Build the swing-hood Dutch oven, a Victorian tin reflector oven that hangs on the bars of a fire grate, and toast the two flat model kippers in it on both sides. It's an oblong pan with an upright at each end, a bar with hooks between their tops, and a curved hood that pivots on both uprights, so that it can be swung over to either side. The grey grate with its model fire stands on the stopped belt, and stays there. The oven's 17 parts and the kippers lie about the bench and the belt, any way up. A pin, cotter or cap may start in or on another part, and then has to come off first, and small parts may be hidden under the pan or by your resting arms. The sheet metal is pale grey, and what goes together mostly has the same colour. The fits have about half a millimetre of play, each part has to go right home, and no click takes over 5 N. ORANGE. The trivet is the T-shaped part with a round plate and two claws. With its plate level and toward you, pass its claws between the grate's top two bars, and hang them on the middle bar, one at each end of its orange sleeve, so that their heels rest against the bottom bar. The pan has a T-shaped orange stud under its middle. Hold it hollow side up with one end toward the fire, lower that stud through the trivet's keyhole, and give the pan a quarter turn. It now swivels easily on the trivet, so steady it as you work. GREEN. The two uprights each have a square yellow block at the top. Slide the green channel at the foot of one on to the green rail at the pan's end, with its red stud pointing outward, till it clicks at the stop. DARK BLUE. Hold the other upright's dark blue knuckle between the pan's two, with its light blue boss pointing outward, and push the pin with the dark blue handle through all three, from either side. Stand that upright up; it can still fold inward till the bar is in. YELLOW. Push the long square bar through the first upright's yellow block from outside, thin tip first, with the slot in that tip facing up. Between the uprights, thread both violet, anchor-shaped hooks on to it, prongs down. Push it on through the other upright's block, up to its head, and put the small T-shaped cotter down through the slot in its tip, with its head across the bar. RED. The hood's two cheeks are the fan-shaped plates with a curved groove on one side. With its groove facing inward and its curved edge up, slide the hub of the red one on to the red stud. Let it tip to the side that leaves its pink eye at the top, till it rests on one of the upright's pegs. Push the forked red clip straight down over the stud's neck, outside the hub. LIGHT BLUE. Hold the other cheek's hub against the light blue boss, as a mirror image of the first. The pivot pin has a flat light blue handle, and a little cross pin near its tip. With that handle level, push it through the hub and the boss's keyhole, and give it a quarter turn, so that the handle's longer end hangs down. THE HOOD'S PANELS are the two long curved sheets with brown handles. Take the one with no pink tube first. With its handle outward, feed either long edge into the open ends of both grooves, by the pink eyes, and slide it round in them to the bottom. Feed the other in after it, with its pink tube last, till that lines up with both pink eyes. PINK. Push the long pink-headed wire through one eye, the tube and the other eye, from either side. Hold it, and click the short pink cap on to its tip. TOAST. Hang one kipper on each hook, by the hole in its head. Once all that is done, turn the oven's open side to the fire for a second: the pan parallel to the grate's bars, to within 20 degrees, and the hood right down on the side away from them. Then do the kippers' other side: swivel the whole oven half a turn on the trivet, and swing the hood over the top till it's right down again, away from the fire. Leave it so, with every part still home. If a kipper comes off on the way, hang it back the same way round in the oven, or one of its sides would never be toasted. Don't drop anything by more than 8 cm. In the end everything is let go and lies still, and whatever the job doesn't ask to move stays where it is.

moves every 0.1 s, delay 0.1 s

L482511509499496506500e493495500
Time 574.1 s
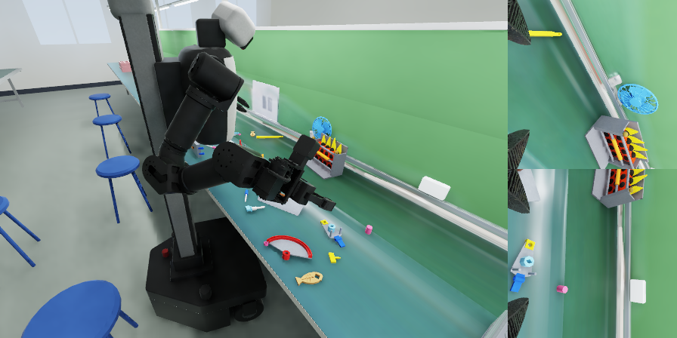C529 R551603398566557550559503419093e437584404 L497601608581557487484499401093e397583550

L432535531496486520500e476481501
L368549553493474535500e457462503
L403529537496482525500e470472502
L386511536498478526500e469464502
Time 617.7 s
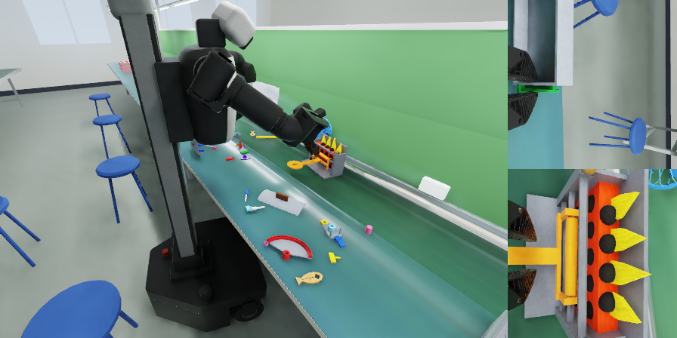C529 R581636527545587519538500408031e534564433 L405642587424551458452500588011e483536604

L499488500
L499494501
L497497501
L497498500
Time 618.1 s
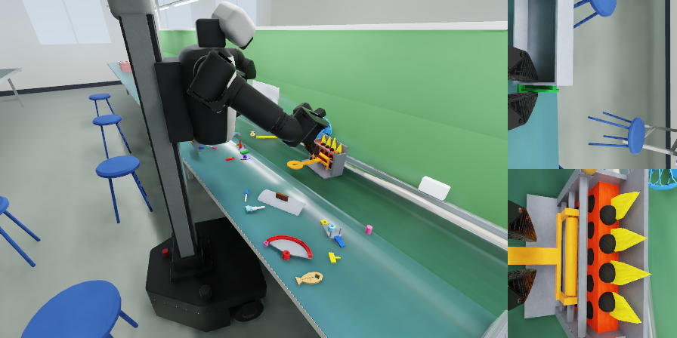C529 R581636527545587519538500408031e534564433 L405639587425551458452500588011e483533605

L498498500
L498498500
L498498500
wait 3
R499499501499499499500e500499500
R496496503497493495500e503496500
R492492507494485490500e506491501
R488489509491478485500e509486501
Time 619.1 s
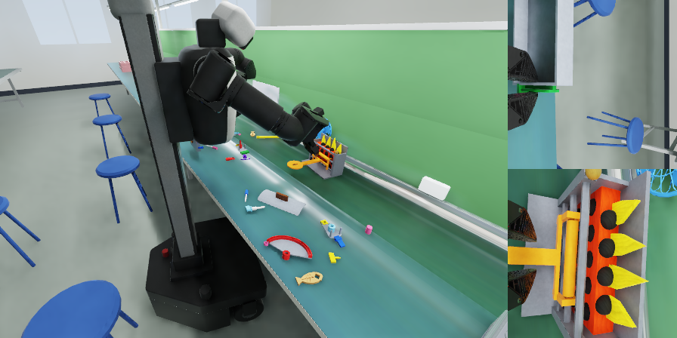C529 R580635528548585519545495411031e534562434 L405638587424550458452500588011e483532605

R486488507488473481500e511481502
R483489502484469479500e512477502
R483492495481466477500e513473501
R485494487479465476500e513470500
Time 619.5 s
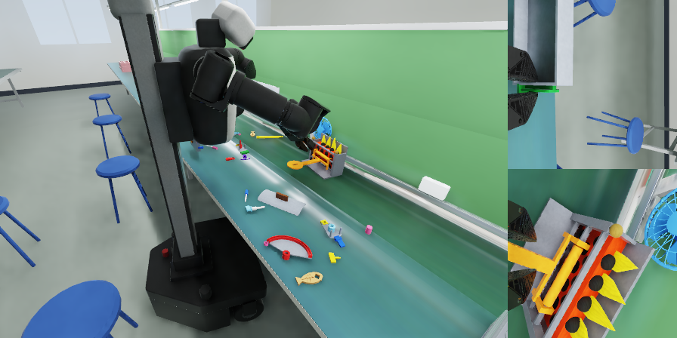C529 R575631530562574526570463439031e539555434 L405638587424550458452500588011e483532605

R487497476476465475500e513468499
R491498468474466475500e511466498
R496498460474468476500e510465497
R501496454474471478500e508464495
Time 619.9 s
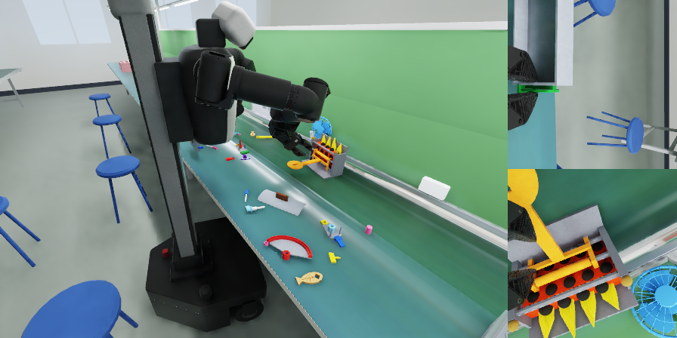C529 R571629520571561536567426495031e543542434 L405638587424550458452500588011e483532605

R504494450474474479500e507465495
R507492451476477481500e505467494
R507490453479481484500e503470493
R507488457482485487500e502473493
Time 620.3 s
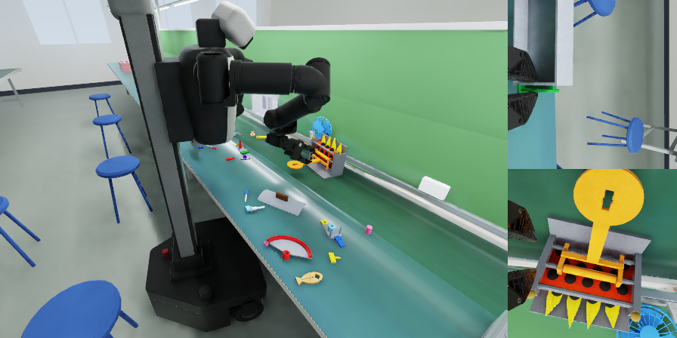C529 R573626501574553542536417543031e546529432 L405638587424550458452500588011e483532605

R506489464485488490500e501477494
R505491473489492493500e500483496
R502495483494496496500e500490497
R500498493498498498500e500497499
